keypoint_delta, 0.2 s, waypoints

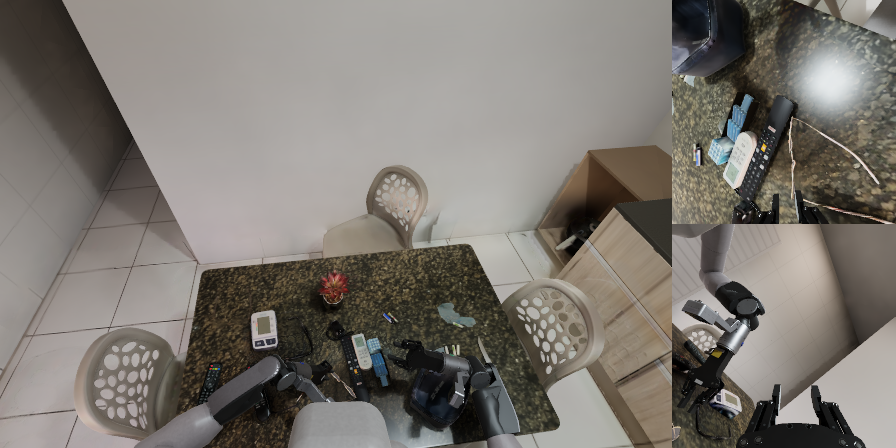R 162 939 385, -94 -33 12, 34 -78 52, 35. L -30 1140 393, 48 84 27, -61 54 -59, 19. Camera 1224, 0 73 68, 100 0 0

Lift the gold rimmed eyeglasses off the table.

R501500500501496502498504497 L500506497493504497500500503
